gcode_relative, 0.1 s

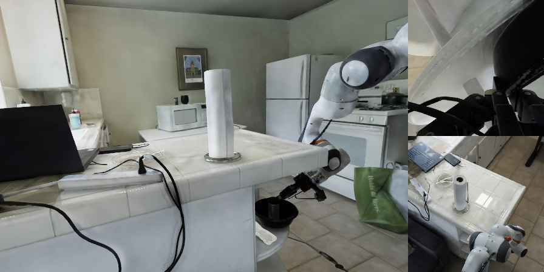R 620 -183 50, 64 54 -55, -24 82 52, 12. Camera 243 692 539, 65 -73 -19, -75 -66 -7

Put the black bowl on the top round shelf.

G91 G1 X0.0 Y0.0 Z-2.0 A0.0 B0.0 C0.0 S0.0
